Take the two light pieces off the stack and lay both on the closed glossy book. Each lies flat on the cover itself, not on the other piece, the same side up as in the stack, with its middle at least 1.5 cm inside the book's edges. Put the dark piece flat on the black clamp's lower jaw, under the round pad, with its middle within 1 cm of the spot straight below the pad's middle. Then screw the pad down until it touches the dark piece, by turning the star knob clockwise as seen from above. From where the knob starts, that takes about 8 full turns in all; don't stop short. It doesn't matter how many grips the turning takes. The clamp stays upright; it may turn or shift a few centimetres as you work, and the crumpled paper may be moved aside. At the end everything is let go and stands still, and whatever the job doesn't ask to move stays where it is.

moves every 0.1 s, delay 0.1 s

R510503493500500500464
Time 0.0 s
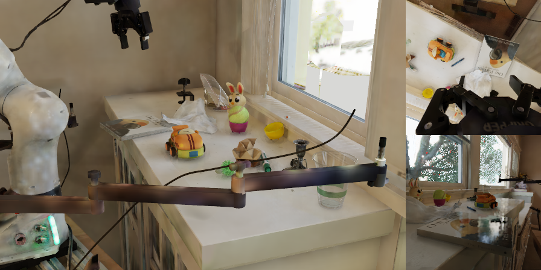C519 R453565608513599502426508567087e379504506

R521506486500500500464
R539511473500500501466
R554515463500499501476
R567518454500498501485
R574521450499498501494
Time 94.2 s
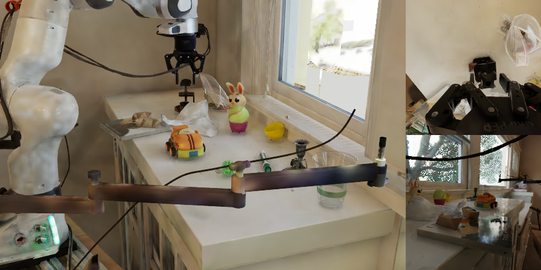C519 R485604670500600500600500491059e425517567

R500503499499483500512
R500503499499460500500
R500503499499442500500
R501502499499428500500
R502502498499425500500
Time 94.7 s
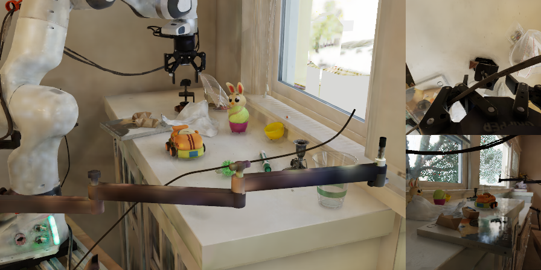C519 R485604670500600500595500530076e425517567

R503501497499443499500
R504501497499441499500
R503500497499434499500
R503500497499425499500
R504500497499423499500
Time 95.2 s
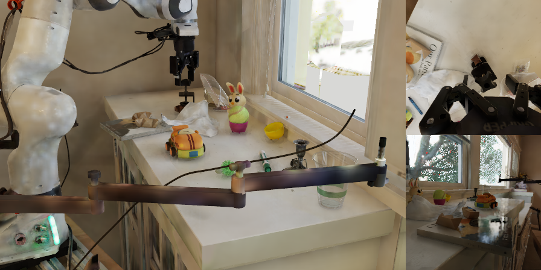C519 R484604671499600501543500590076e427518566

R504500496499442499500
R505500496499441499500
R505501496499435499500
R505501496499426498500
R505501496499421498500
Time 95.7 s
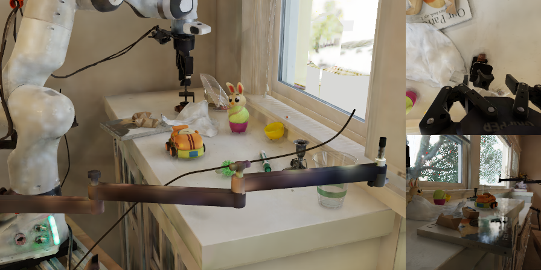C519 R484604671499600501462498592076e429517565

R505502496499422498500
R506502496499442499500
R506502497499441499500
R507502497499435498500
R507502497499426498500
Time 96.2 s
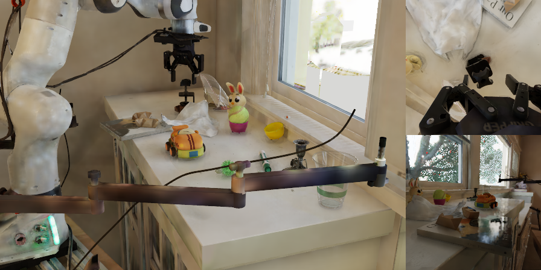C519 R483604670499600501405498531076e431517563

R508502497499422498500
R508503498499422499500
R509503498499442499500
R509503499499442499500
R509504499499436499500
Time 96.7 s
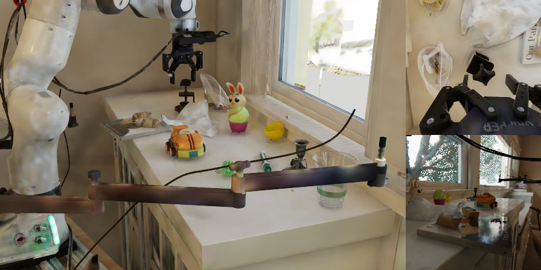C519 R483604670499600501416500446076e433517562

R509503499499427499500
R510503499499422499500
R510503499499444500500
R510503499499467500500
R510502499499484500500
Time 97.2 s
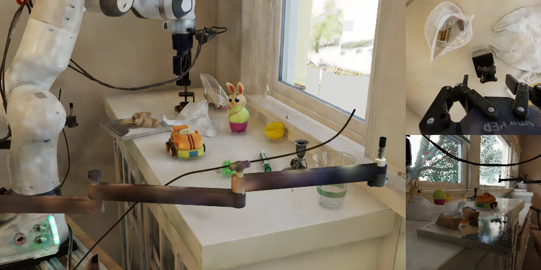C519 R483604670500600501481501402076e435518561

R510502499499492500500
R510501499499496500500
R510501499499497500500
R509501500
R506500501
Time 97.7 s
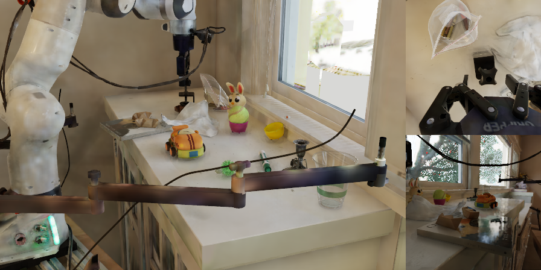C519 R484605669500600500492500400076e436518560

R503499502
R501499502
hold
hold
hold
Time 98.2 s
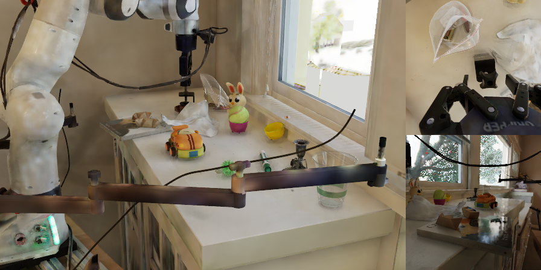C519 R486605670499600500492500400076e438519561

hold
hold
R499500499500501499460
R499500499500501499460
R499500499500501499460
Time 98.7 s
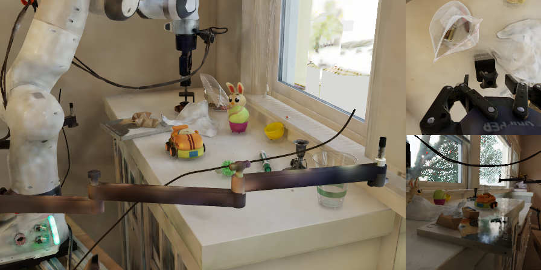C519 R486604670499600500492500400069e438519561

R499500499500501499469
R499500499500501499479
R499500499500501500488
R499500499500509500500
R499500499500517500500
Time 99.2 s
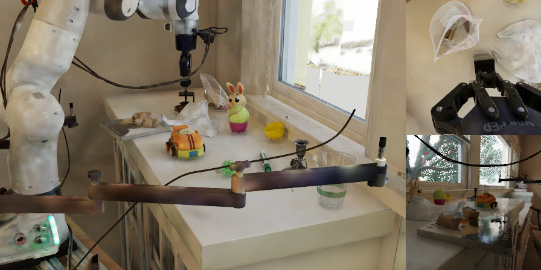C519 R486604670499600500491500400034e438519561

R499500499500539500500
R499500499500557500500
R499499499500571500500
R499498500501577500500
R499497500501580500500
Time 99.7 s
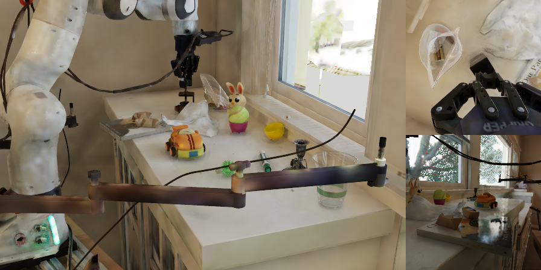C519 R486605669501600499438499421034e436519562

R499496500502579501500
R499496501502559501500
R499496501502559501500
R499496501502565500500
R499496501502574500500
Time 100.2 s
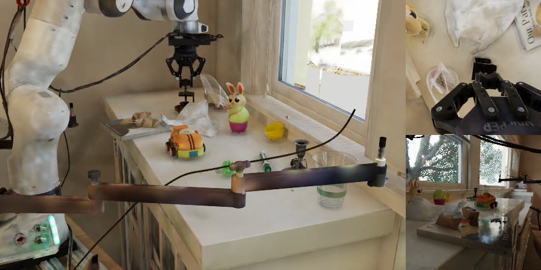C519 R485606669500600498400500497034e434519564

R499496501502578500500
R499496501502577500500
R499496501502558500500
R499496501502559500500
R499497501503565501500
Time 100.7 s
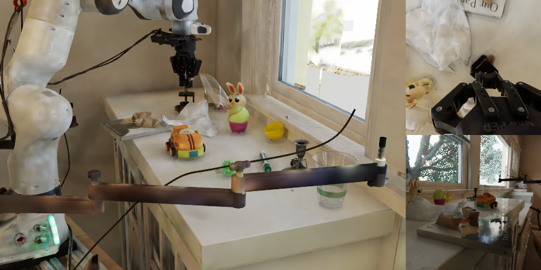C519 R485605669501600498430502571034e431519565

R499497501503573500500
R499497501502575500500
R499497501502556500500
R498497501502557500500
R499497501503564501500
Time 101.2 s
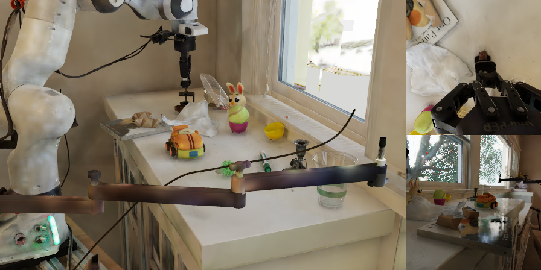C519 R485605669501600498512502599034e429518566

R498498501503573501500
R498498501503575500500
R498498501503556500500
R498498501503557500500
R497498501503564501500
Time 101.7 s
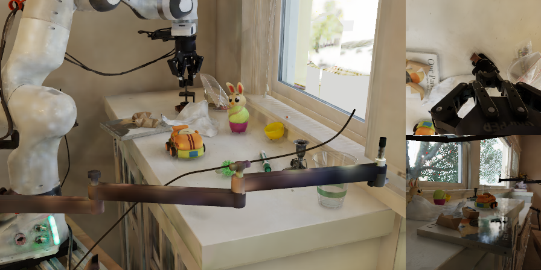C519 R486605670501600498581500558034e427518567

R497498501503573501500
R497499501503554501500
R497499501502532501500
R496499501502515501500
R496500502502508502500
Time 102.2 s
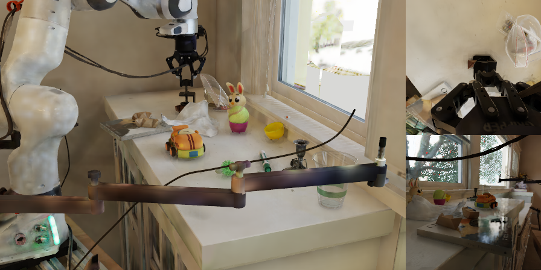C519 R486605669502600498600498497034e426518568

R496500502502504502500
R496500502502503502500
R497500501
R497500501
R497500501
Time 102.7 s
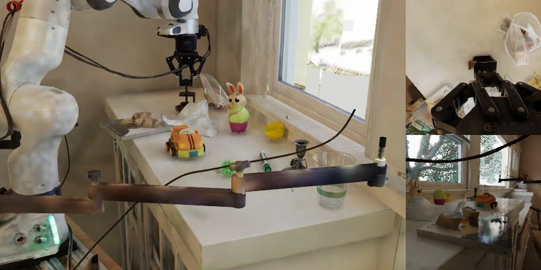C519 R486605670500600499600500491034e425518568

R498500500
hold
hold
R499500500500499500540
R499501500500499500540
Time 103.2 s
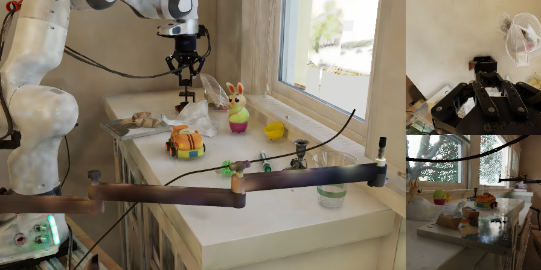C519 R485605670500600499600500491035e425518568

R499501500500499500540
R501501500500499500531
R502500500500491500522
R502500500500483500514
R502500500500461500505
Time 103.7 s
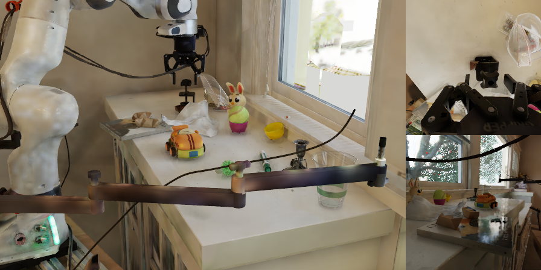C519 R485605670500600499600500495073e425518567

R502500500500442500500
R503500499500429500500
R505499498500425499500
R506499497500443499500
R506499497500441499500
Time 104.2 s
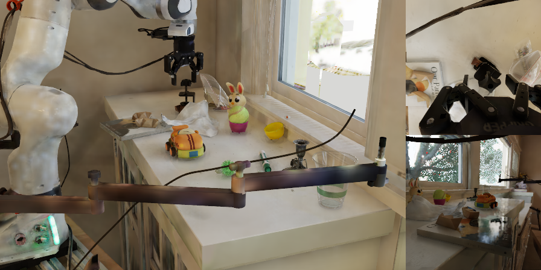C519 R484605671499600500579501561075e426518567

R505500497500434499500
R505500497500425498500
R506500496500423498500
R507500496499442498500
R507500496499441498500
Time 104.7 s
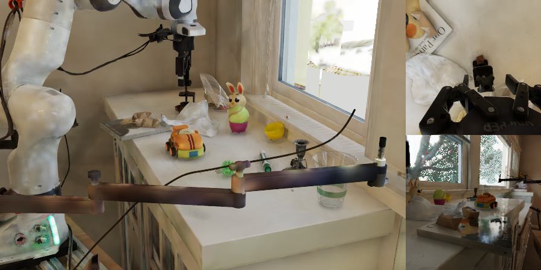C519 R483605671498600501508499600075e428518565

R507500496499434498500
R507500496499425498500
R508500496499421498500
R509501495499422498500
R509501496499441498500
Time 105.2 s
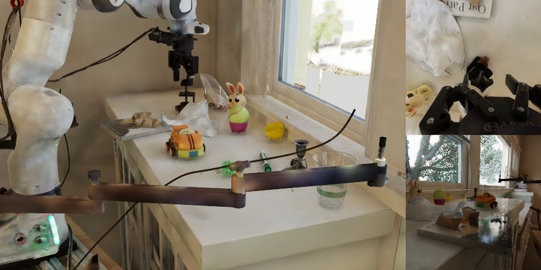C519 R483604671499600501430498571075e430517564

R510501496499441498500
R510501497499434498500
R510501497499426498500
R511502497499421499500
R511502498499422499500
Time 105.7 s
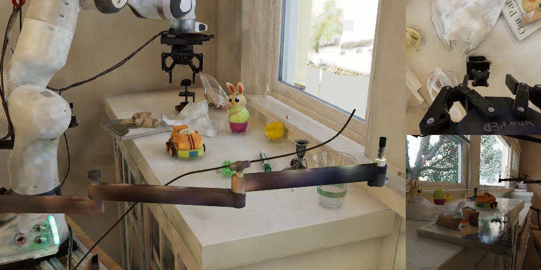C519 R482604670499600501400499495075e432517563

R512502498499442499500
R512503498499441499500
R512503498499435499500
R512502499499426499500
R512502499499422499500
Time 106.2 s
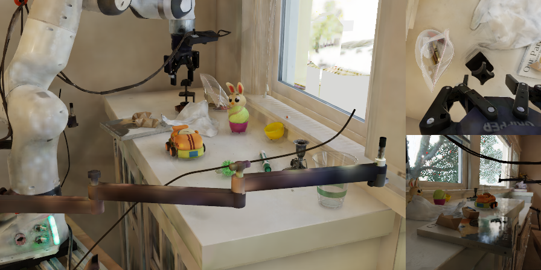C519 R482604670499600501431500428075e433517562

R513501499499444499500
R513501498499466500500
R513501498499484500500
R513501498499492500500e505504503
R513501498499495499500e504504503
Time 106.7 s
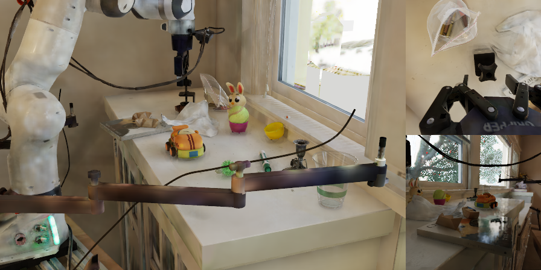C519 R482605670499600501488501401075e435518561

R512501498499497499500
R511500499
R508500501
R506499501
R503499501
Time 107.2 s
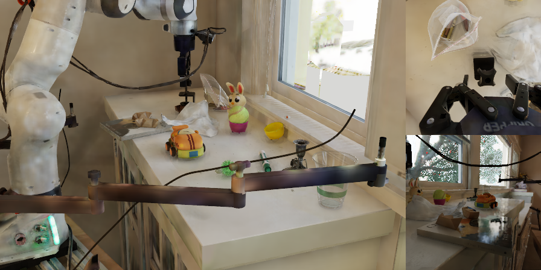C519 R485605669500600500492500400075e436518561

hold
hold
hold
hold
hold
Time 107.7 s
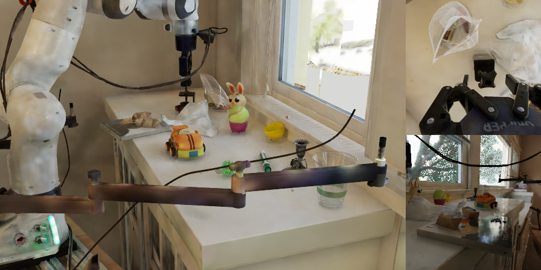C519 R486605669500600500492500400075e436519561

hold
hold
hold
hold
R501500499500500500460
R501500500500501500460
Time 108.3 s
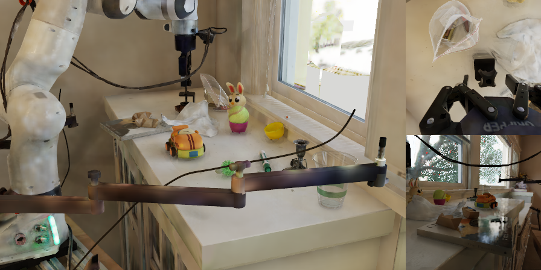C519 R485605670500600500492500400074e436519562

R500500500500501500460
R500500500500501500469
R499500500500501500479
R499500500500501500488
R499500500500509500500
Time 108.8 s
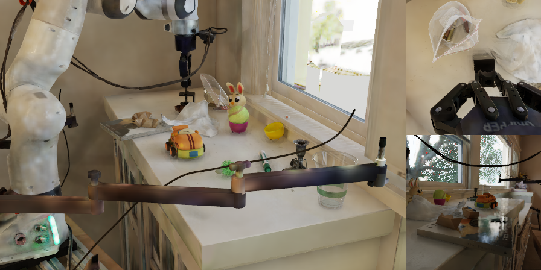C519 R486605669500600500492500400037e436519562

R500500500500517500500
R499499500500539500500
R499499500500557501500
R498499500501570501500
R497498500501576501500
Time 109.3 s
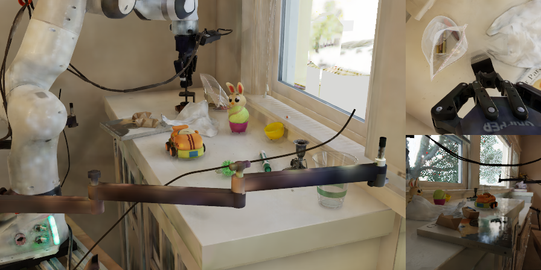C519 R486605669501600499453499412034e435519563

R497498500501577501500
R497498499501557501500
R496498499502558501500
R496497498502565501500
R497497498502574501500
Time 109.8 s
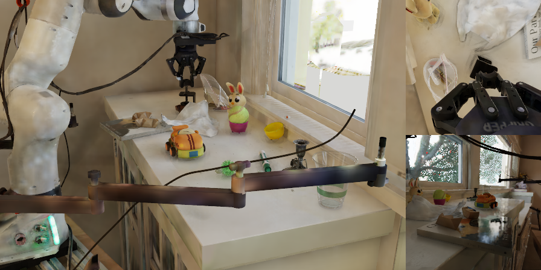C519 R486606670501600498403500476034e433519564

R497497498502578500500
R496497498502578500500
R496497498502558501500
R496497498502559501500
R497497498502565501500
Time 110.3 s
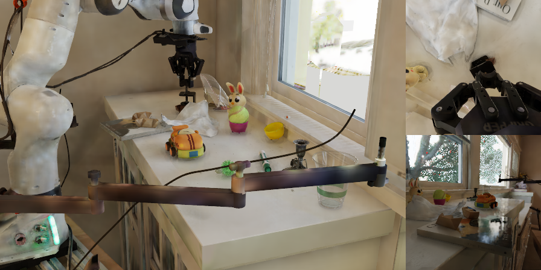C519 R486605670501600498420502560034e431519566

R497497498502574500500
R496497498502576500500
R496498498502557501500
R496498498502559501500
R497498498502566501500
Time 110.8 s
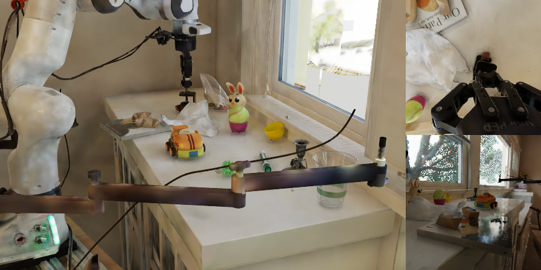C519 R486605670501600498491502600034e429519567

R496498498502575501500
R496498498502576501500
R496498498502558501500
R496499498502559501500
R496499498503565501500
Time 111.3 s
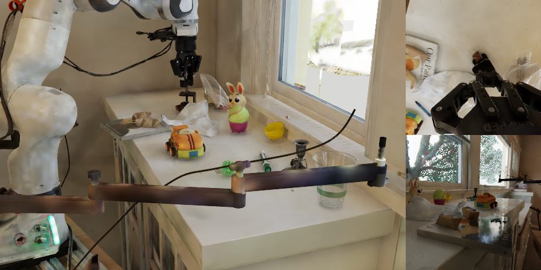C519 R486605670501600498567501574034e427519568

R496499498503574501500
R496499499503578501500
R496500499503557501500
R495501499502534501500
R495501499502517502500
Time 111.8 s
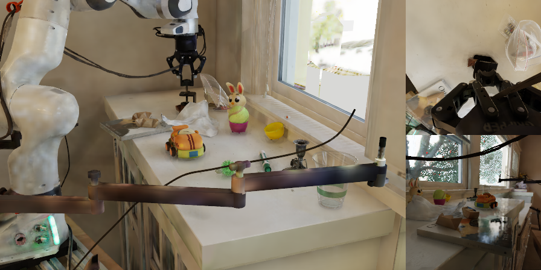C519 R486604670502600498600498502034e425519569

R495502499502509502500
R495502499502505502500
R495502499502504502500
R495502499502502502500
R496502499
